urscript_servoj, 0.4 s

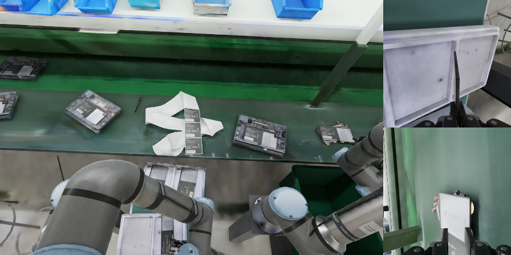R joints -148 -124 -125 19 132 52, 349 -852 63, 82 -5 -57, -57 4 -82, 23. L joints -186 -122 -110 -79 102 -283, -117 27 -51, 28 62 -73, -12 78 61, 5. Camera -193 -28 975, 54 0 -84, 4 -100 3
servoj([-2.5754, -2.1568, -2.1882, 0.3330, 2.2990, 0.9032]) # right
rq_move(188) # right
servoj([-3.2521, -2.1322, -1.9211, -1.3799, 1.7838, -4.9338]) # left
rq_move(240) # left

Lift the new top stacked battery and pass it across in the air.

servoj([-2.5759, -2.1627, -2.1836, 0.3327, 2.3011, 0.9028]) # right
rq_move(186) # right
servoj([-3.2668, -2.1743, -1.9330, -1.3324, 1.7730, -4.9490]) # left
rq_move(254) # left
